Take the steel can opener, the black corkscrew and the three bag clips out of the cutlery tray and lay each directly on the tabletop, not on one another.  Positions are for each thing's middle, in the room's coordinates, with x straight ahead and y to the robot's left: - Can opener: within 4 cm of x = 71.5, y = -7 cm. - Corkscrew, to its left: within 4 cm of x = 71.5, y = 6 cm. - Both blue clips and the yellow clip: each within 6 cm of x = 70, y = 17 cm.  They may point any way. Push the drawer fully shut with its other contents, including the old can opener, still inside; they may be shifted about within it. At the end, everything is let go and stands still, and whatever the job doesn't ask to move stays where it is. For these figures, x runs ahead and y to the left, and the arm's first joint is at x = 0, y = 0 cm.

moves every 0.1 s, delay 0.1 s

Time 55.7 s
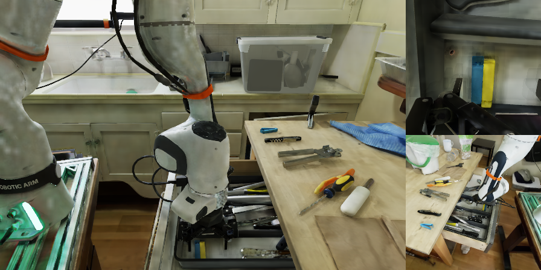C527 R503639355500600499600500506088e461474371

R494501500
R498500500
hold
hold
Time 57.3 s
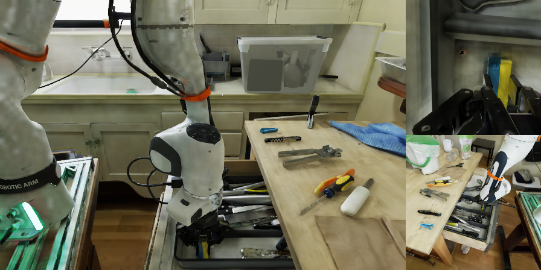C527 R501640355500600499600500508025e461474369

R500499500500500500475
hold
hold
hold
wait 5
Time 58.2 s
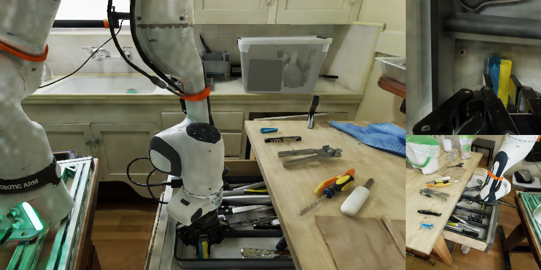C527 R501639355500600499600500508025e461474369

R500494501
R500487501
R502470500
R502455501
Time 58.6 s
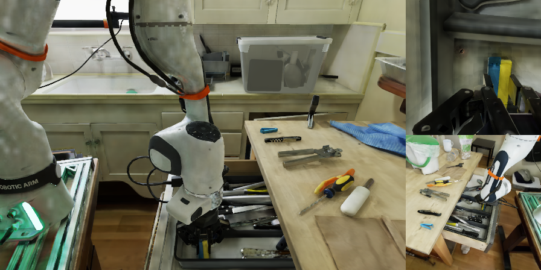C527 R502637354501600498600499507025e458471370

R505435506
R506420511
R506412524503494502490
R504411534504488502490
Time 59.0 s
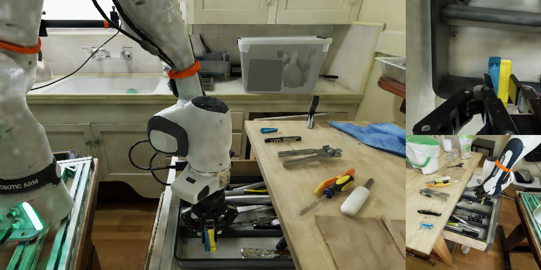C527 R506619354501600496600499510025e444461372

R504416546504481502490
R505421552504477502490
R511430560503473502490
R518437563502470502490
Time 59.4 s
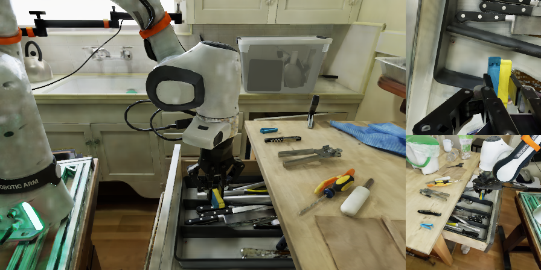C527 R509596368501600499595500532025e426451367

R528450568501467502490
R535462572500463502490
R541477575499460502490
R544489577499459502490
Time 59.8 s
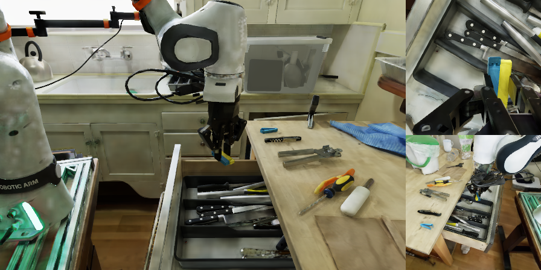C527 R516581388503600501579497562025e420449367

R548499579498459503490
R550506581498459504490
R552509583498460504490
R553510585498461504490
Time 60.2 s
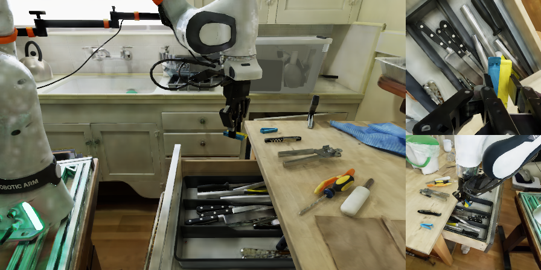C527 R527578410503600501548498588025e427453377

R553510586498463504490
R553510588499464504490
R552511588500468504490
R551512588500471504490
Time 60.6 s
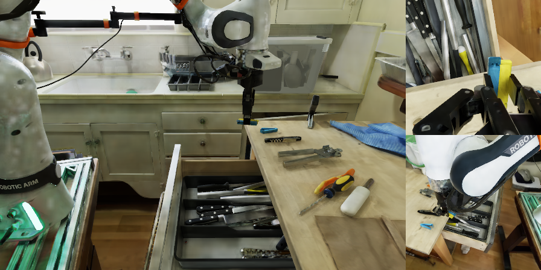C527 R539578433503600499515500599025e438461390

R547523577500477504490
R543533569500482504490
R533541551501488504490
R525545538501493504490
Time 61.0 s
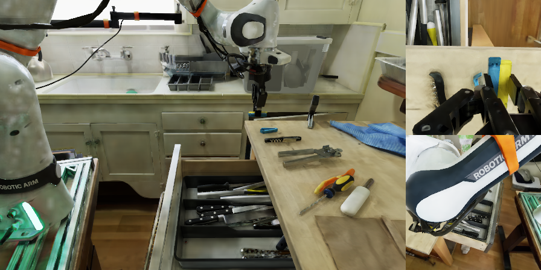C527 R551582450504600498498502600025e448473399

R517539527502495505490
R510531521502496505490
R506522519502496504490
R502516518503497504490
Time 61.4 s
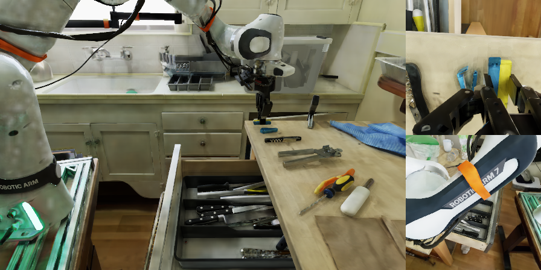C527 R555590453503600497496503600025e453481403

R499511517503497504490
R498510517503497504490
R498509516502497504490
R497509515502497504490
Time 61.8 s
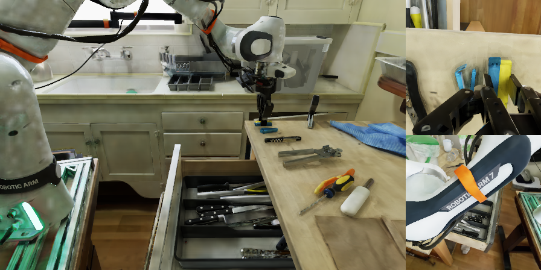C527 R556591453503600498496502600025e454483404

R497510515502497504490
R499509513502497503490
R501506510501498502490
R502502506
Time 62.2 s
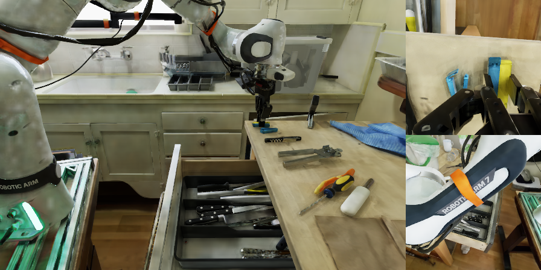C527 R555593456500600499494501600025e455485405

R502499503
hold
hold
R499499498
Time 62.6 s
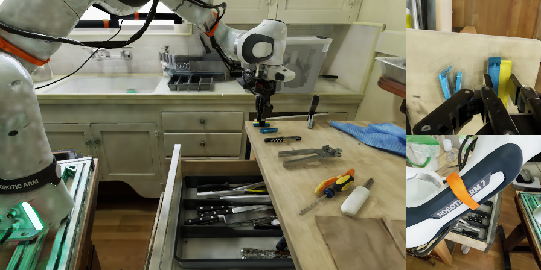C527 R555593457499600500493500600025e456486405

R499499498
R499499498
R499499498
R499499498
R499499498
R499499498
R499499498
R499499498
R498499499
R498499499
R498499500
R498499500
R498499500
R498499500500500500515
R498499500500500500515
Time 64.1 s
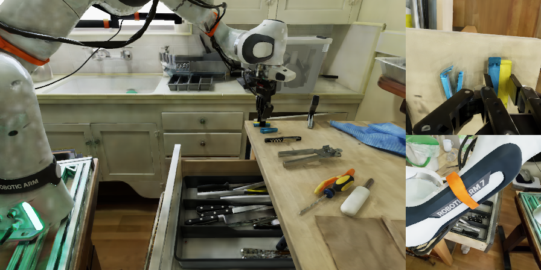C527 R556593457500600499494501600025e456486405

R498499500500500500515
R498499500500500500509
R499498500
hold
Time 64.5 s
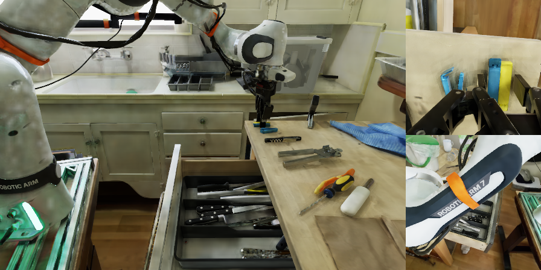C527 R555593457499600499494501600040e456486405

hold
hold
hold
hold
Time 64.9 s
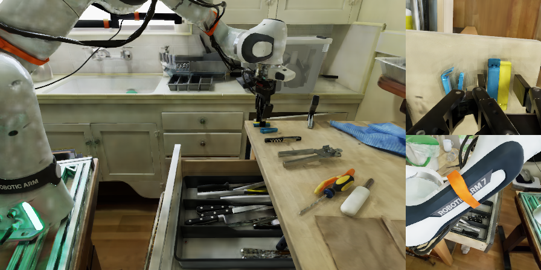C527 R555593457499600499494500600040e455485405

hold
R501492500
R500482500
R493475493
R485470486
R466477469497500499500
R451486454496500498500
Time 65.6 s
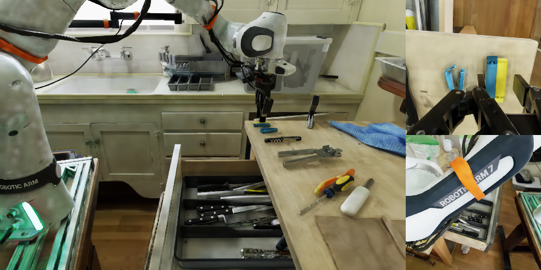C527 R553586455500600500494500600040e451479403

R435494440493500496500
R425499432493500494500
R417500429492500493500
R413499429492500493500
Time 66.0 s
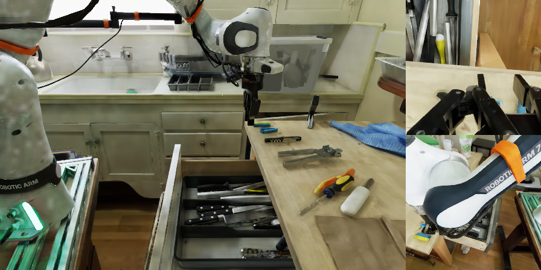C527 R536586437502600492495508600040e440465395

R408499437492501492500
R406499446493501492500
R402501462494500491500
R400503475495500491500
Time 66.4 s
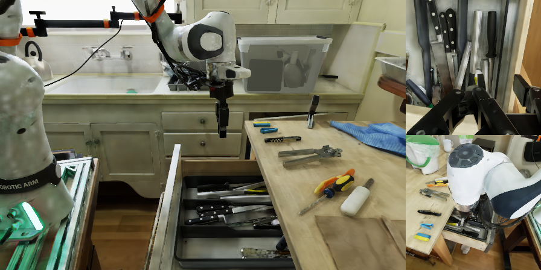C527 R509588419507598480497521598040e425453383

R401504489496500492500
R403505497497500492500
R418508503498500493500
R431511503499500493500
